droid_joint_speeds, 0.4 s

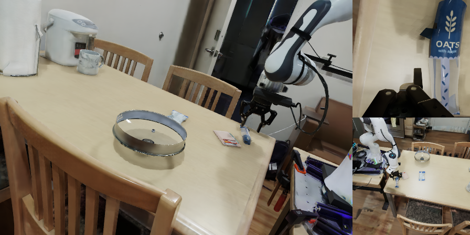R joints -35 15 -2 -154 4 169 37, 319 -249 48, 0 1 -100, 97 23 0, 63. Camera 295 729 363, 31 -88 -37, -87 -42 27

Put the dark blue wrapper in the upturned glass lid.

[-0.01, 0.09, 0.01, 0.04, 0.00, 0.05, -0.01, 0.31]
